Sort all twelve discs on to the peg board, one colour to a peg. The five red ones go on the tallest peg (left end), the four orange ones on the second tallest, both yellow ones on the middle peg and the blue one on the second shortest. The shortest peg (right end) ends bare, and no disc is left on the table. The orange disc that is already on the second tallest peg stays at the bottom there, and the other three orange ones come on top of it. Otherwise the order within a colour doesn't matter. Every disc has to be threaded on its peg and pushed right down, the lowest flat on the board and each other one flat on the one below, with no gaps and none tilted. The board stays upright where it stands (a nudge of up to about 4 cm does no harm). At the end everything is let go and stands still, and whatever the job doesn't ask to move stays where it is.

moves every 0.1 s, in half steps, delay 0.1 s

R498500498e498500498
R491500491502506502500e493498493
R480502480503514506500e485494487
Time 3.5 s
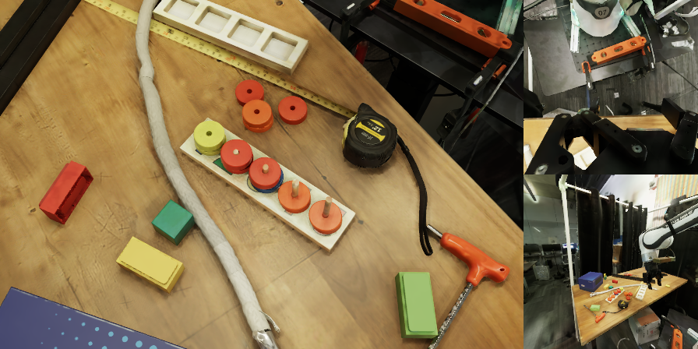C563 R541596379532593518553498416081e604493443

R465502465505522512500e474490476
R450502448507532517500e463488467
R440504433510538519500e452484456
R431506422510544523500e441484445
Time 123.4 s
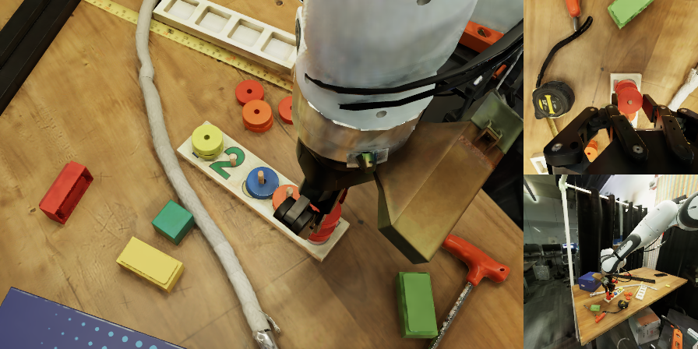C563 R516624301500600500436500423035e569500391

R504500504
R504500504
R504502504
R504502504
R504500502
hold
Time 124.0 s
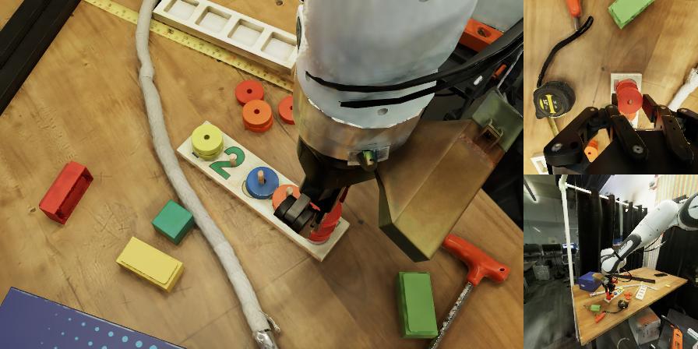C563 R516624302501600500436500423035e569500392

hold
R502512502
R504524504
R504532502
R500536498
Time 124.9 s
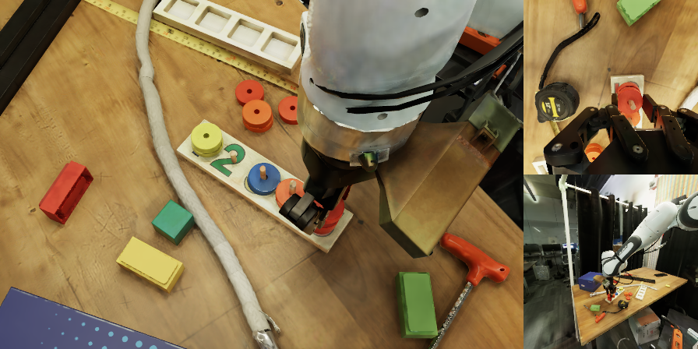C563 R517628304501600501436501423035e569500391

R493516485
R493512485
R493510487
R495508488
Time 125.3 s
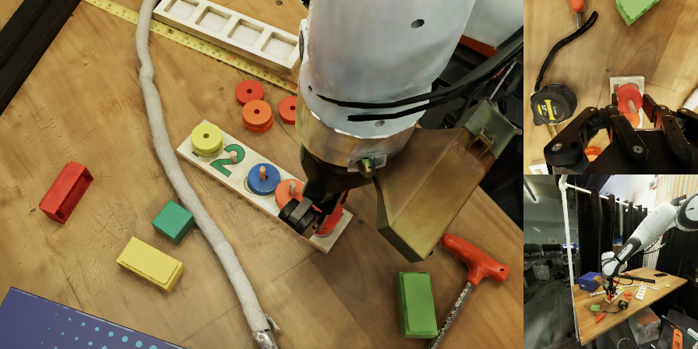C563 R517630303501600500436501423035e568501390

R497504490
R497502492
R499502494
R500502496
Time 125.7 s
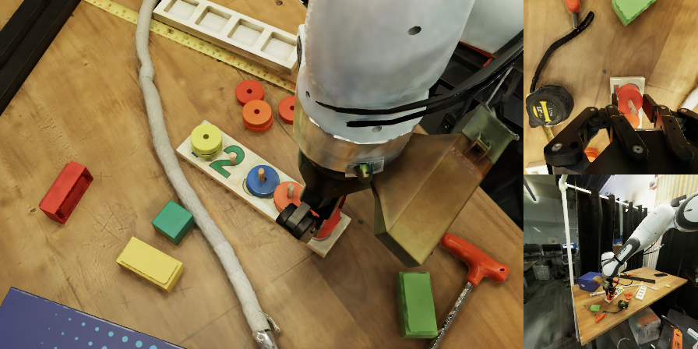C563 R516630302500600500436500423035e568501390

hold
hold
hold
R502502502
R502502502502500500530
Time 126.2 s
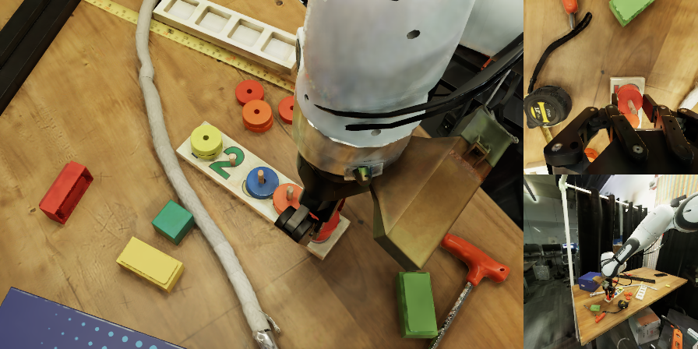C563 R516630302500600500436500423035e568502389

R502502502502500500530
R502490502502500500530
R500474502500500500521
R496456504500500502512
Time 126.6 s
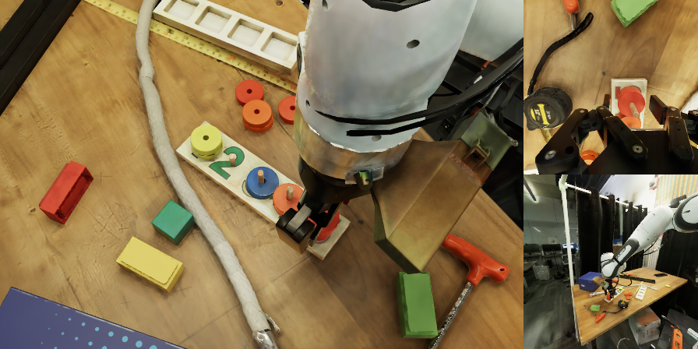C563 R516631302501600500436500423063e568502389

R493446509
R473452530
R453460552502498500500
R427470574504496500500
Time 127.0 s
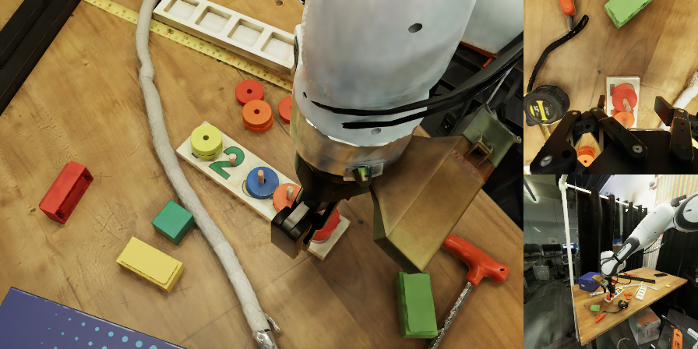C563 R514627301500600499436499423066e567501390

R410476591504494500500
R425484582502494498500
R448490566
R480508544
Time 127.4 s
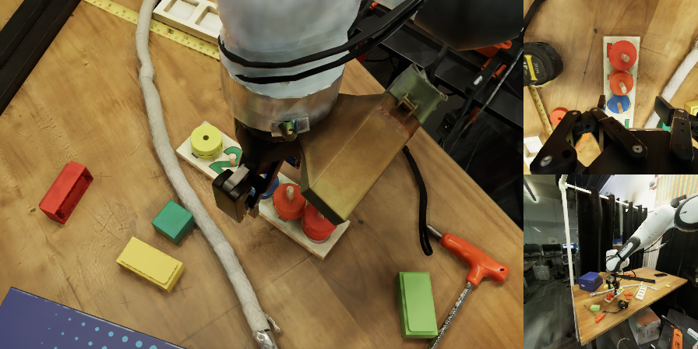C563 R500627311500600499438500422066e565501392

R500526528
R507540517
R503546510
R501536508
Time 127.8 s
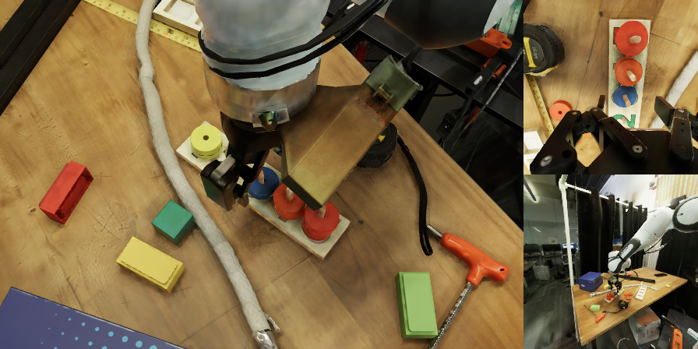C563 R500632314501600501438501422066e563502391

R499520506
R499504506
R500494504
R500490504
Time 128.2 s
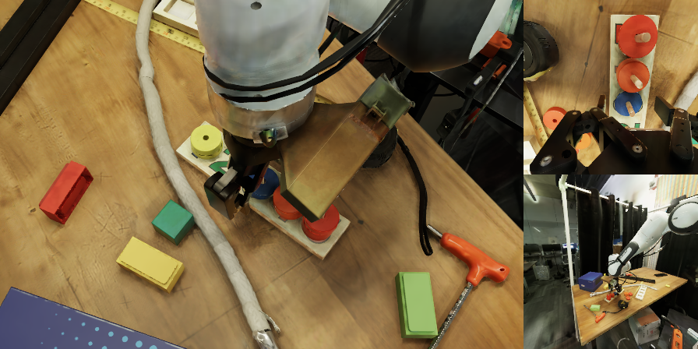C563 R500636314502600501438502422066e562504389

R500488504
R499488506
R501490506
R501490508
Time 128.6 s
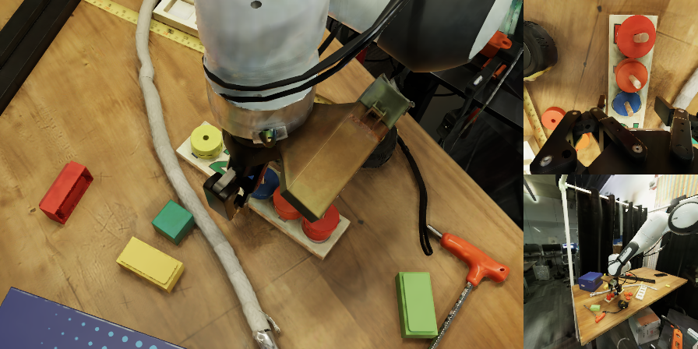C563 R500636314501600500438501421066e562503390

R503490508
R503492508
R503494506
R502498502
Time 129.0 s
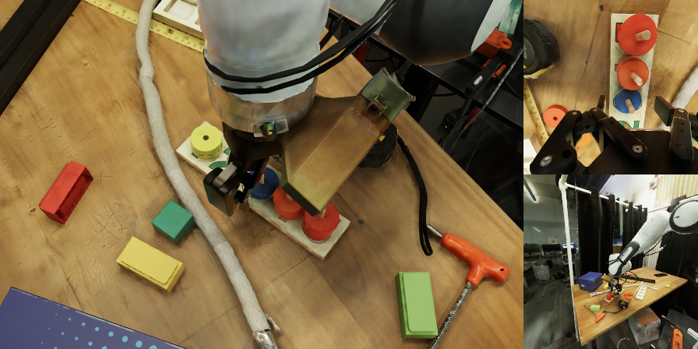C563 R500635315501600500438500421066e562503390

hold
hold
hold
hold
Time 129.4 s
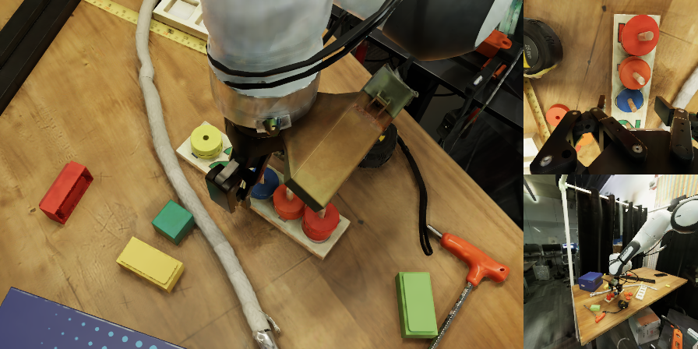C563 R500634315501600500439500421066e563502391

hold
hold
hold
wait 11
R498498498500500500460
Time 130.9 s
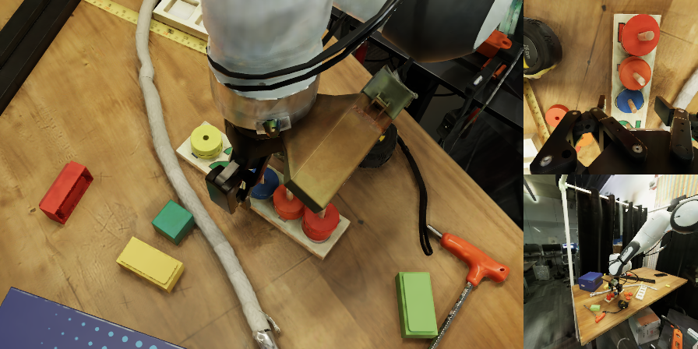C563 R500635315501600500439500421066e563503391

R500498500500500500460
R500500500502500500461
R502500500502500500471
R502500502502500500481
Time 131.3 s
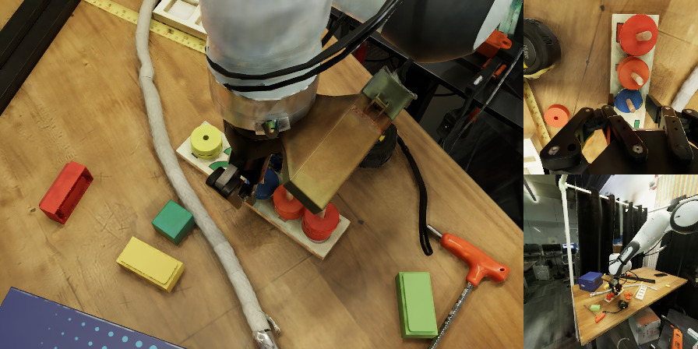C563 R500635314500600500439500421035e563503391

R502500502502500500489
R502500502502500500489
R502500502502500500489
R503488506
R505476508
R503450508
R503424508
R501424508
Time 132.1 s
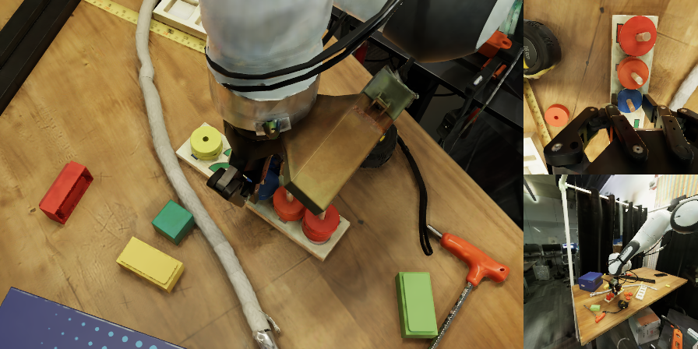C563 R500632314501600500439500421035e563502391

R501434510
R486458525
R469476537
R458488549
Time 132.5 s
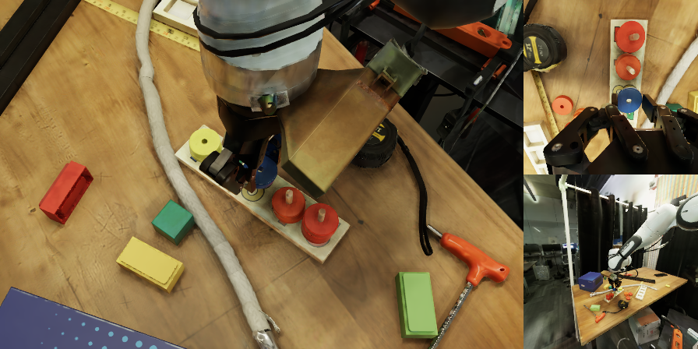C563 R498625314500600499438500422035e565500394

R451492554
R464504541
R479516528
R495522516
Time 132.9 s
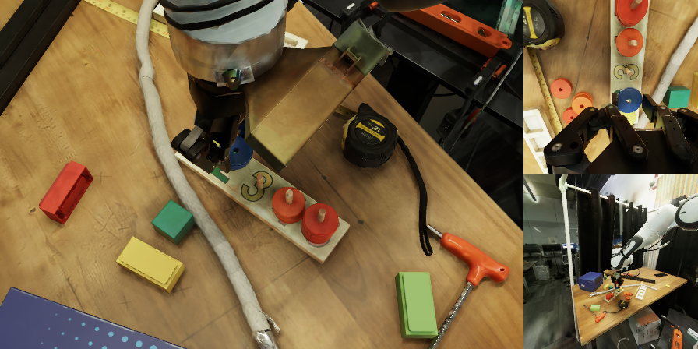C563 R492625320500600500437500422035e564500395

R501524510
R499518506
R498510504
R496502502
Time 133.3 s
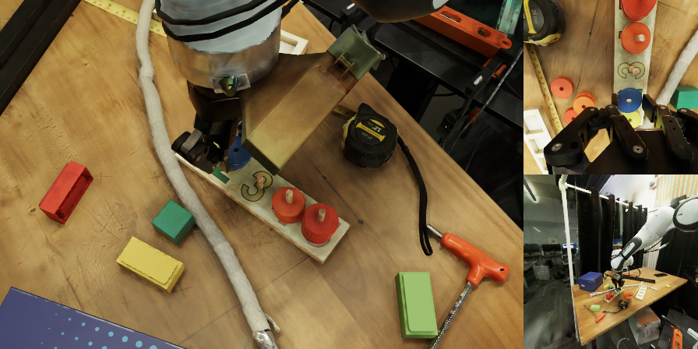C563 R493628321501600502437502422035e563501394

R496500502
R496498502
R496500502
R500500504
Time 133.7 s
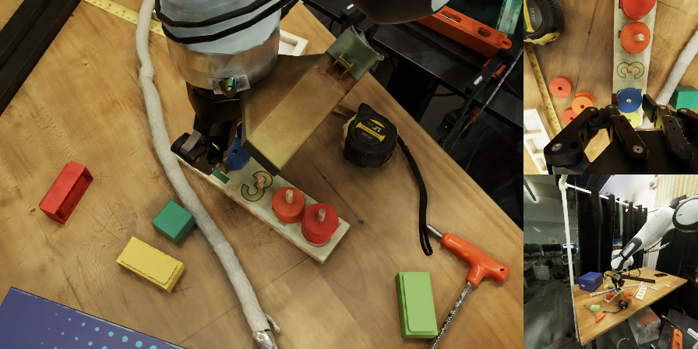C563 R492628320500600501438501421035e563501394

R502500504
R504500504
R504498502
R504498502
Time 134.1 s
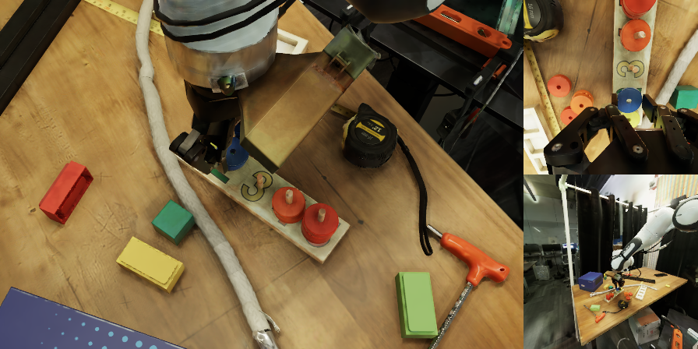C563 R492629321500600501439501421035e562501394

R502496502
R502496502
R502496502
R502496502
R502496502
hold
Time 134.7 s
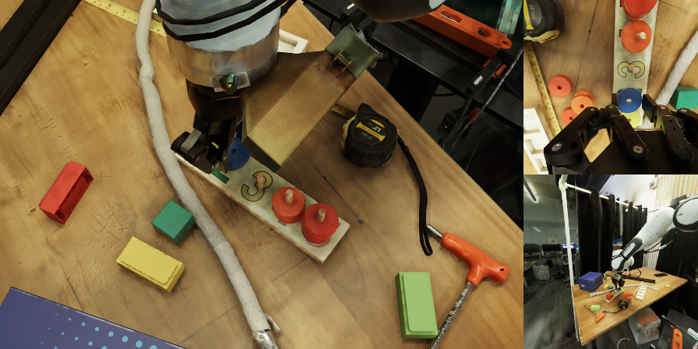C563 R492628321500600500439501421035e562501394

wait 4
R499502494
R497504490
R497506490
R495506490
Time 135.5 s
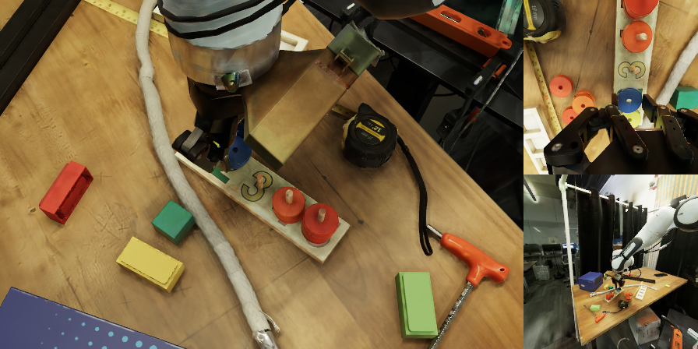C563 R492628321500600500439501421035e563501395

R495506492
R493508491
R493508491
R493508491
R493510491
R493508491
R495508492
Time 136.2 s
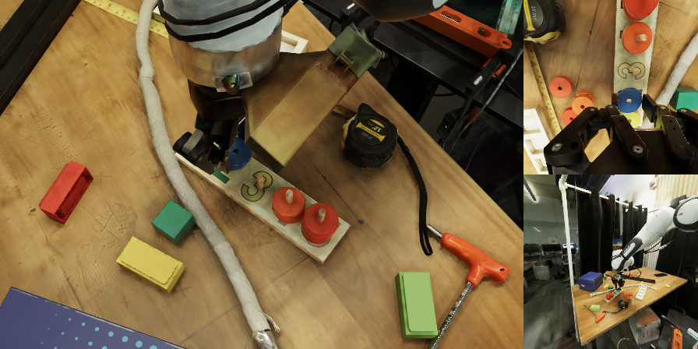C563 R492629321500600501439501421035e562501394

R497506494
R498502496
hold
R502500500
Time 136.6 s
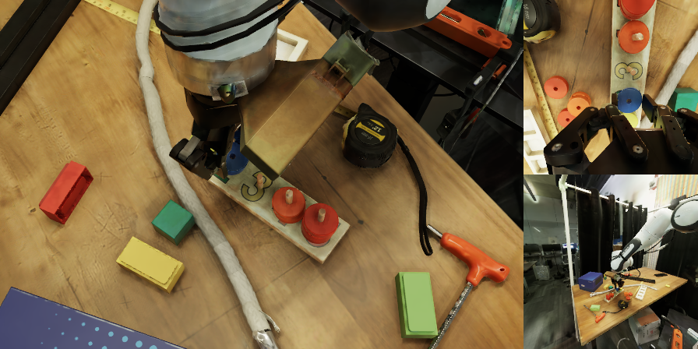C563 R491630320500600501439501421035e562502393

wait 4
R502502500
hold
hold
hold
R502504500
R502504500
R502506500
R502506500
R502508500
R504516502
R506522505
R506524505
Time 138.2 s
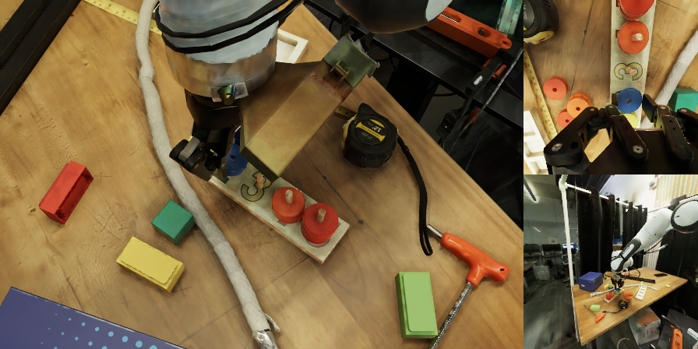C563 R492631320500600501439501421035e561502393

R504522504
R502516500
R500512498
R500506498
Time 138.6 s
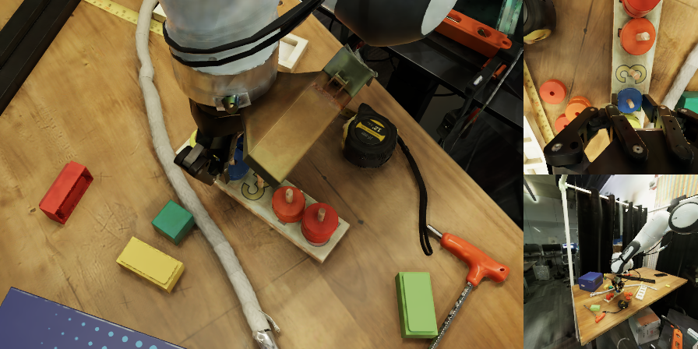C563 R492635320500600501439501421035e561503392

hold
hold
hold
R500500498498502500530
R500500498498502500530
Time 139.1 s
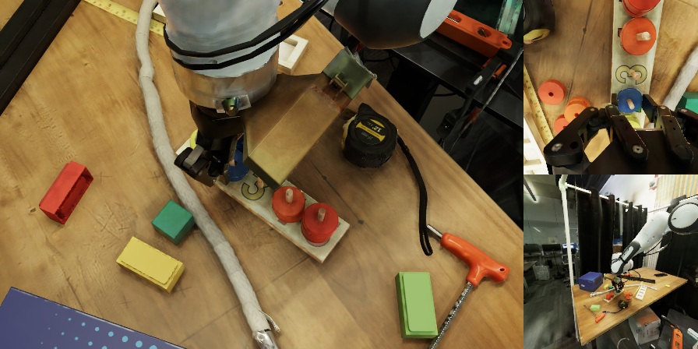C563 R492635320500600501439500421036e560503391

R500488500500502500530
R502476500500500500521
R502456500500500500512
R502438502
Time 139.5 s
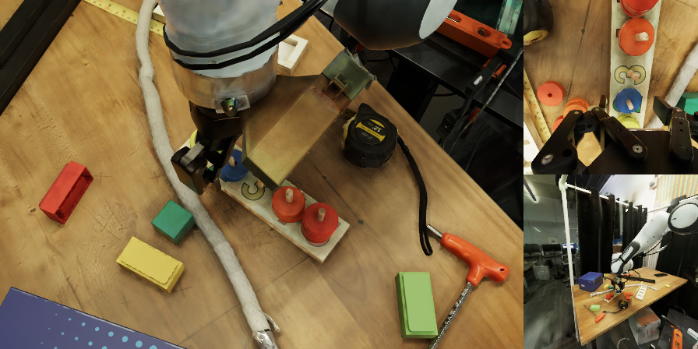C563 R492634320500600500438500421066e561503392

R493440513
R484450527
R466466543
R451478558
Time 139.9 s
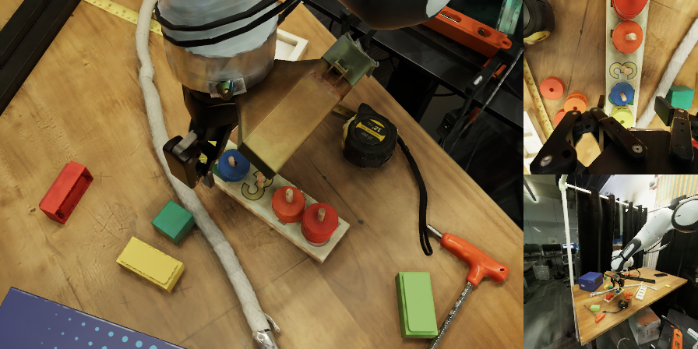C563 R490629320499600498437498422066e561501394

R457492553504498496500
R470502540504496496500
R486514523504496496500
R497526514504494496500
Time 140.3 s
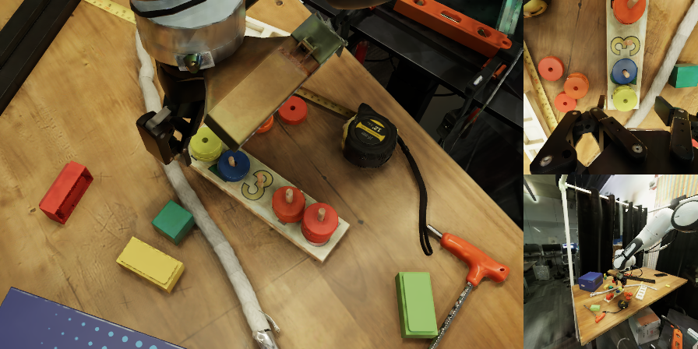C563 R484629325498600499436498423066e560502395

R499524510502494496500
R495518508502494496500
R494506503
R492498501
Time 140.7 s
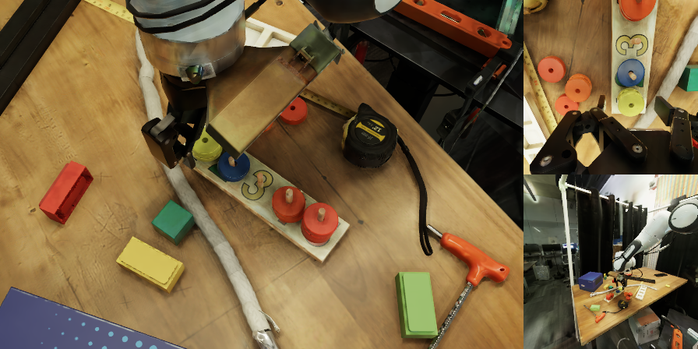C563 R485633326500600501436501423066e559502394

R490494501
R490494501
R492496503
R494498503
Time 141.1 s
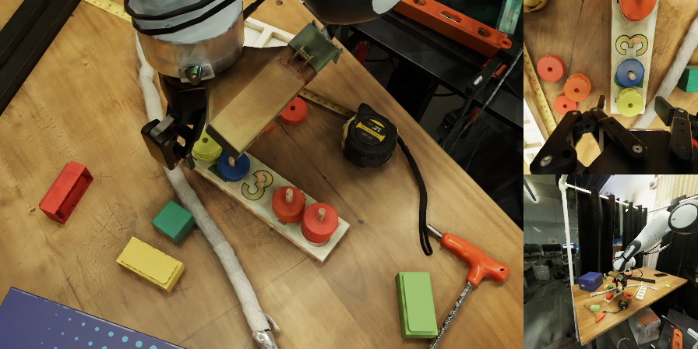C563 R484632326500600500438500422066e559503394

R498500504
hold
hold
hold
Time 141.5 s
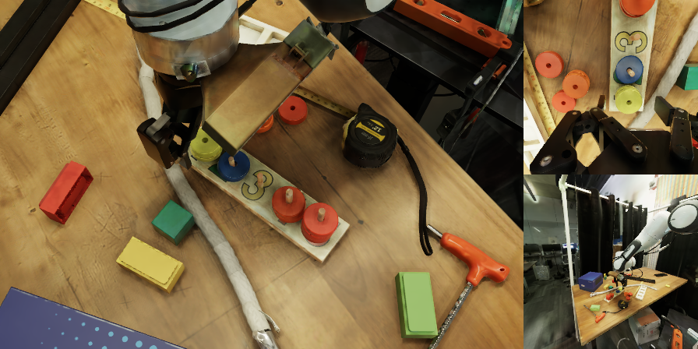C563 R484632326500600500438500421066e559503394

hold
hold
hold
hold
R500498500500500500460
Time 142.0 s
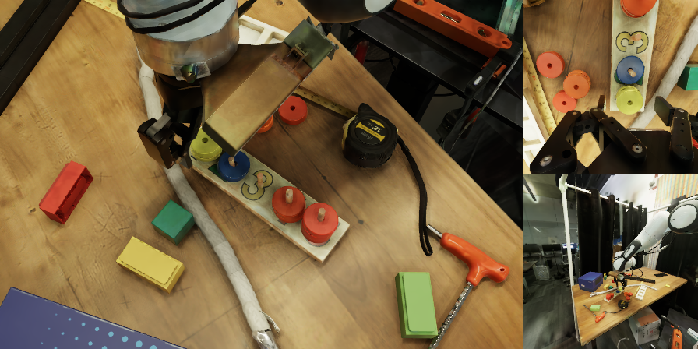C563 R484632326501600501438501421066e559503394

R500498500500500500460
R500498500500500500461
R500500500500500500471
R500500500500500500481
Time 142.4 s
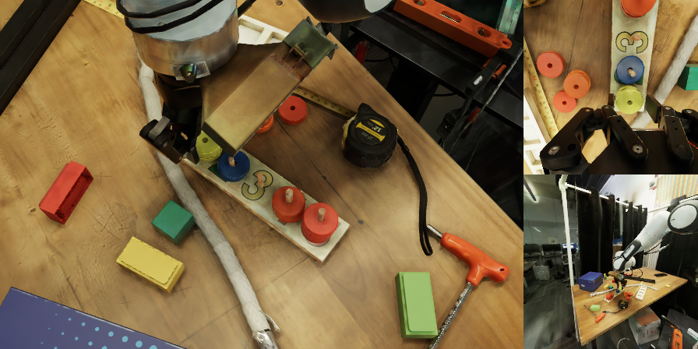C563 R484632326501600501438501421035e559503394

R500500500500500500489
R502500500500500500489
R502500500500500500489
R504488504
R505476506
R510456501
R517438493
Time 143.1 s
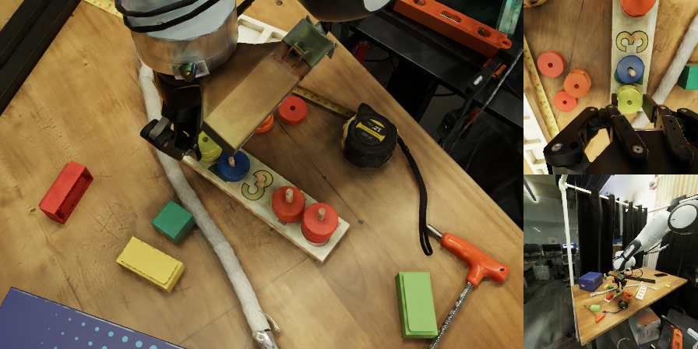C563 R484631327501600501438501421035e559502394

R543442472
R568454452
R588474437
R594486432
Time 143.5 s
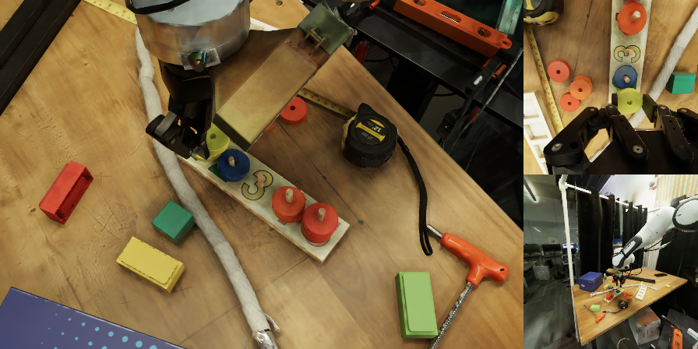C563 R490624320502600500439501420035e562501395

R574502452
R550510474502506504490
R522512496502506504490
R508514505502506504490
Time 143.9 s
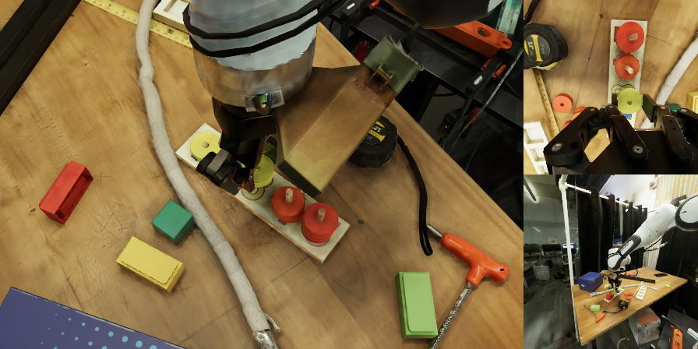C563 R500625313502600500439502421035e565500393

R501510506499504506490
R500508504499504506490
R498506502499504506490
R498504502499504506490
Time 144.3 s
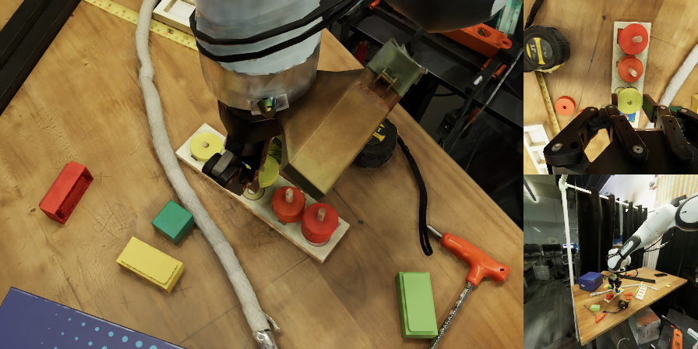C563 R500626314503600501439502421035e565500393

R498504502499504506490
R498504502499504506490
R498504500499502506490
hold
hold
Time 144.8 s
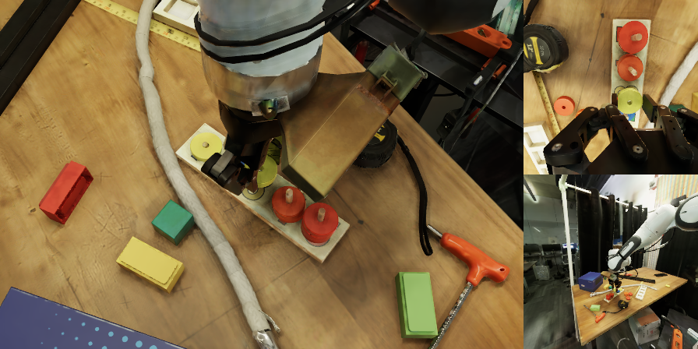C563 R500627314501600501438501421035e565500393

hold
hold
R498496502
R500496502
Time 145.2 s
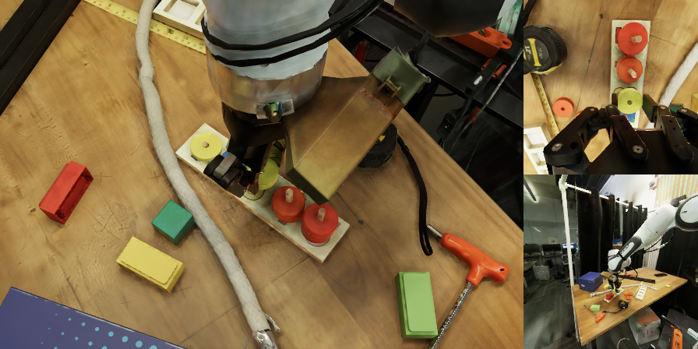C563 R500627314500600501438501422035e565500393

R500496502
hold
hold
hold
hold
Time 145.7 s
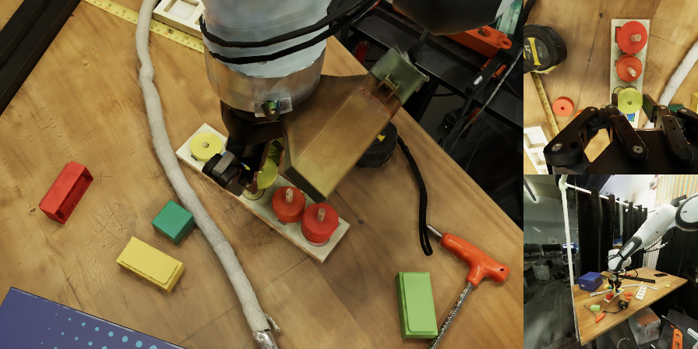C563 R500626314500600500438500422035e565500393

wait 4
R500502502
R498506502
R498506502
R498506500
R498506498
R498506498
R496506498
R496506498
R496506496
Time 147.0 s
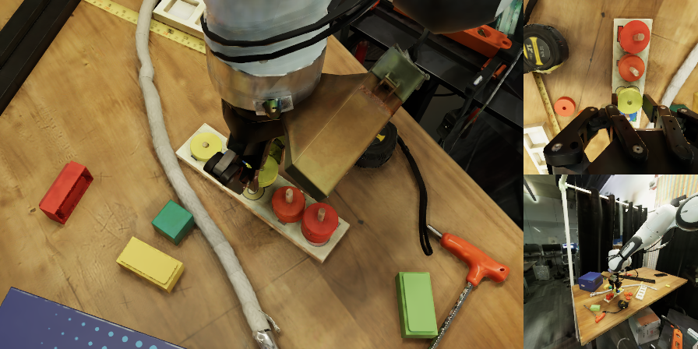C563 R500627314500600501438501422035e565500394

R496506496
R496506496
R496506496
R496506498
R498506498
R498504498
R498504498
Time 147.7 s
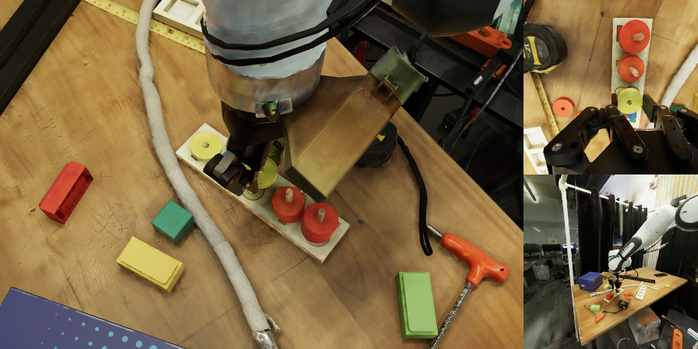C563 R500627314500600501438500421035e565501393

R498504498
R498504498
hold
hold
R498496498
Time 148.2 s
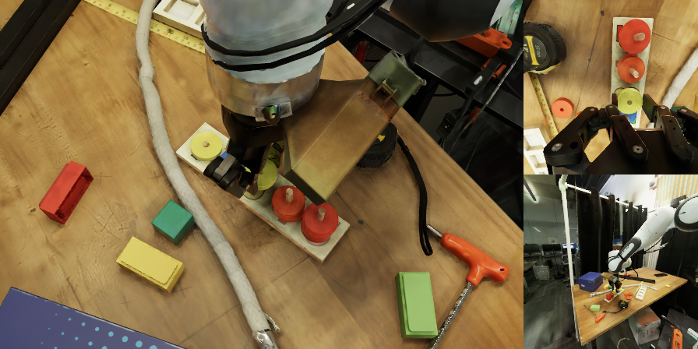C563 R500629314500600501438501421035e564501393

R498496498
hold
R500500500
R502502500
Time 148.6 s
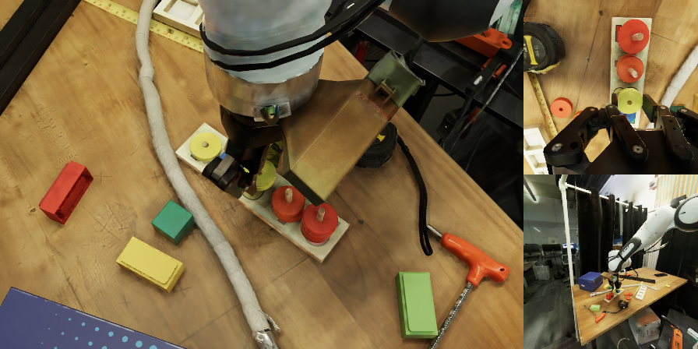C563 R500629314500600501438501421035e564501392

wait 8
R502512502
R504524504
R504532504
R504536502
R502532500
R502526500
